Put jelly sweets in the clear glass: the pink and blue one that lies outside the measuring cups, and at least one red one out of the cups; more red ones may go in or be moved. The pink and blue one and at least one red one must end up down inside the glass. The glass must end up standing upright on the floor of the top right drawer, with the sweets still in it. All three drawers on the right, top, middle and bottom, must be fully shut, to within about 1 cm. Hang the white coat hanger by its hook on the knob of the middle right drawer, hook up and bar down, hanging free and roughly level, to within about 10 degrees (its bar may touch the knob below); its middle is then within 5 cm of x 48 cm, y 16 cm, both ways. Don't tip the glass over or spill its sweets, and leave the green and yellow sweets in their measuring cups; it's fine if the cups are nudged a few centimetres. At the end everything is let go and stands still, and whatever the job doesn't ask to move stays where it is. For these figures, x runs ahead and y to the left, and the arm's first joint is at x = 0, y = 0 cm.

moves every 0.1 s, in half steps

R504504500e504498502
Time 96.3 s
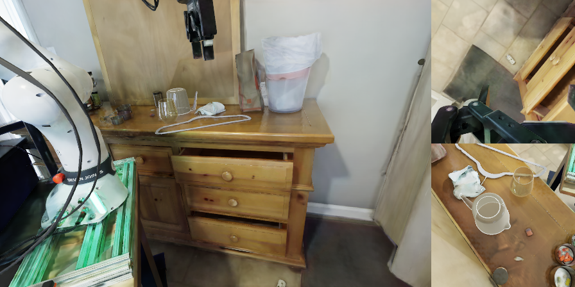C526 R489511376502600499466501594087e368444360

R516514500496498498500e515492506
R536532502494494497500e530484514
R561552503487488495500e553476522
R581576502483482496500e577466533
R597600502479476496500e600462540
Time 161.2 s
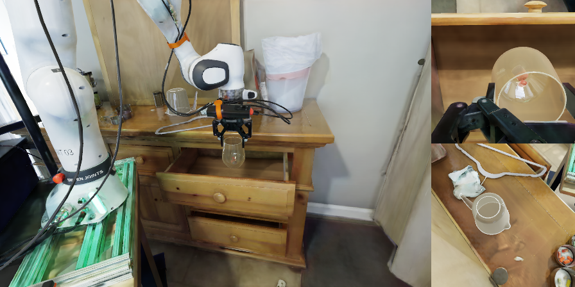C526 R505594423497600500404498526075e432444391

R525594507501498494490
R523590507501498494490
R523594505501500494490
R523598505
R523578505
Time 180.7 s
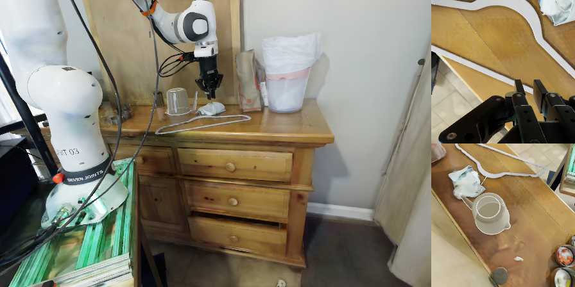C526 R485557478500600504580497559017e419440391

R457524576478532503500
R456528572476532501500
R454530572476532501500
R455532574476532501500
R458532570478530501500
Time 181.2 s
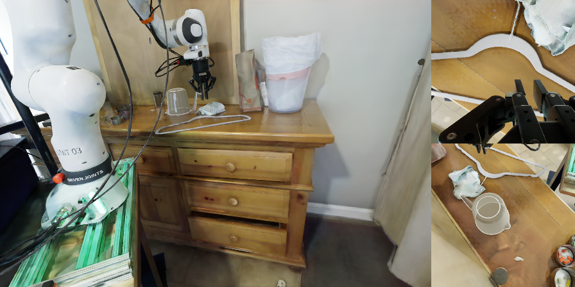C526 R477562492502600494591501541017e421445403

R470526550482524500500
R475522541484520502500
R480518533486518502500
R479514529486516502500
R481510525486512502500
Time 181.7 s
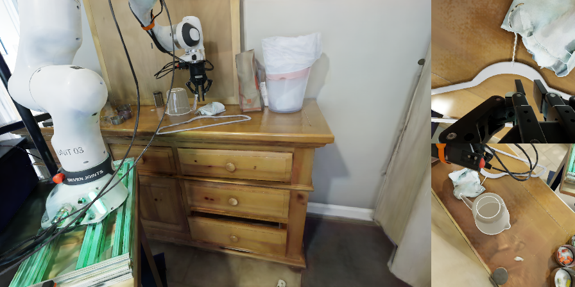C526 R472566501502599487596501529017e422450412

R482510520488510503500
R484508516488508503500
R487508512488508503500
R487506510490506503500
R487506508490506503500
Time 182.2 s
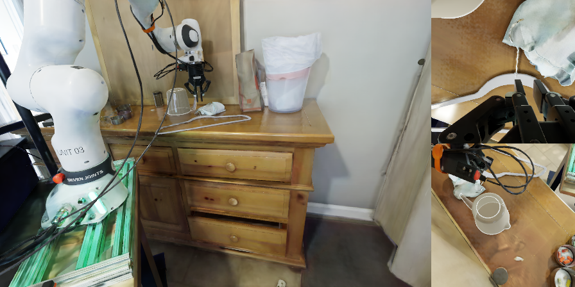C526 R470567505502599484597501523017e422452416

R487506506490506503500
R490504501490504503500
R494502499492502503500
R495500495493500505500
R497500492493498505500
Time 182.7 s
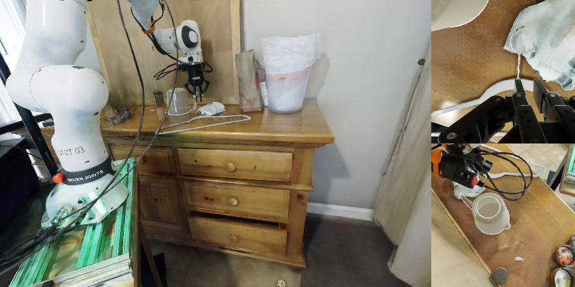C526 R469568507502599483598501521017e422454418

R497498490493498505500
R497500490493498505500
R497500492495498505500
R498500496
hold
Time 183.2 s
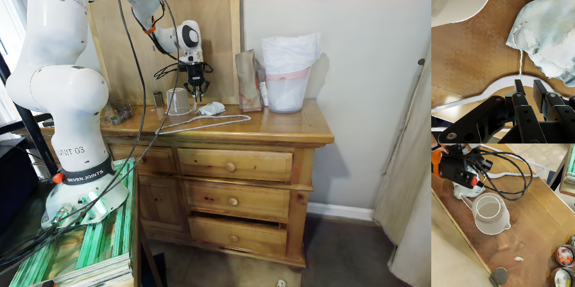C526 R468568506501598480598503520017e423454419

hold
hold
hold
hold
hold
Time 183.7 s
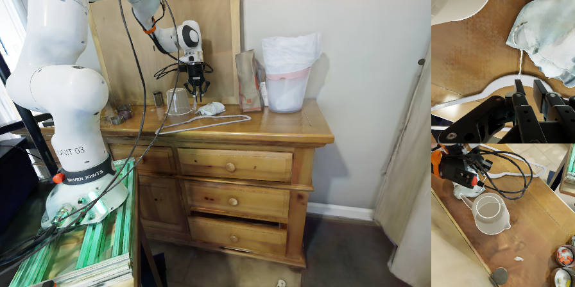C526 R468568506501598480598504522017e423455419

hold
R496526500
R494554503
R496572498
R498582498
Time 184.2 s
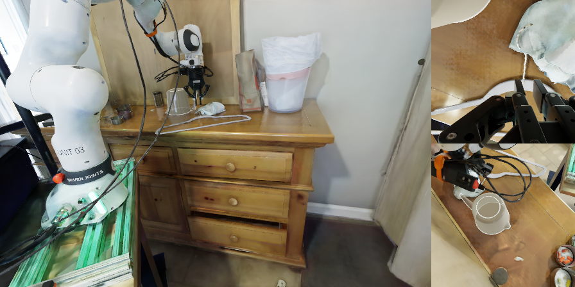C526 R468573505499598478598505521017e423456421

R500572498
R500556496
R498538496506500497500
R498530496506500497500
R496524497506500497500
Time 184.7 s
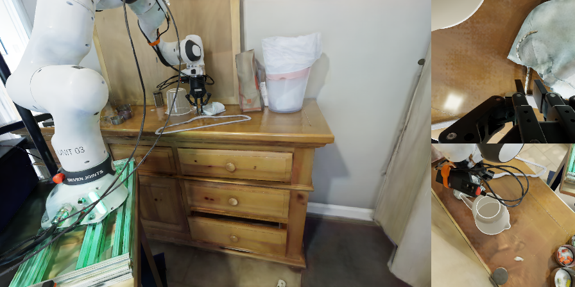C526 R468582505499598478598506521017e425460424

R496522498506500497500
R496518498506500497500
R496516498506500497500
R496512500505500495500
R496508500505498495500e484494500
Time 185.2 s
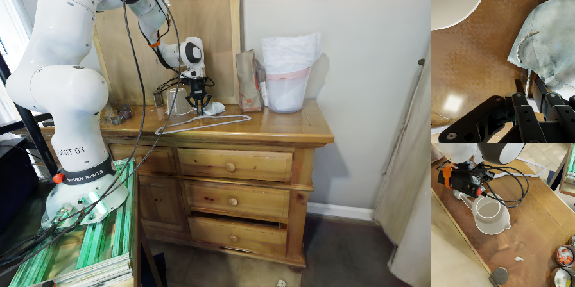C526 R468584504499598478598505520017e425460424

R496508500506498497483
R494506501506498497483
R494506499504500498486
R498502496502500498495
R495500495
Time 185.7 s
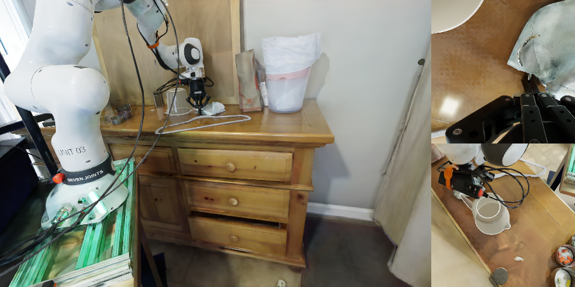C526 R468585505501598480598504521003e423460425

R495500495
R495500495
R497500494
R498500496
hold
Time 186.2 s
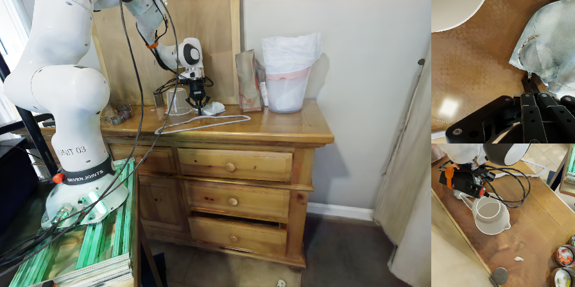C526 R468585504501598481598503522003e423459424

hold
R489496493
R480494488
R470490484
R461486481
R470464484
R480442488
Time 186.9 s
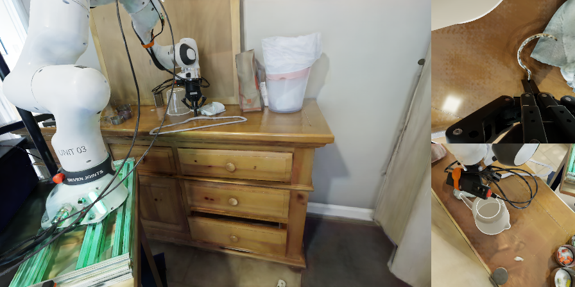C526 R462584501500598479597504522003e421456421

R496412484
R507390473
R511374456
R514366446
R513398454
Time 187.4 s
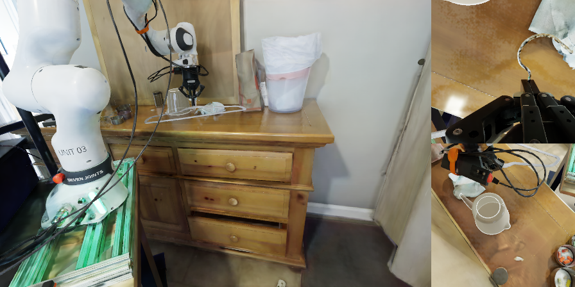C526 R462568498500598482598504520003e418449413

R510434467
R509466479
R510484487496496498498
R513490492496496497498
R516488496496496497498
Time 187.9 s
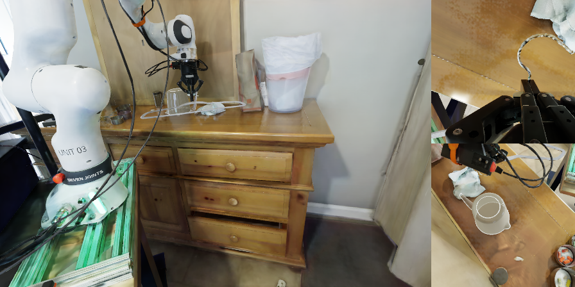C526 R462563494500598482598504520002e417446408

R514486498
R510486501
R508488503
R507490505
R502496504
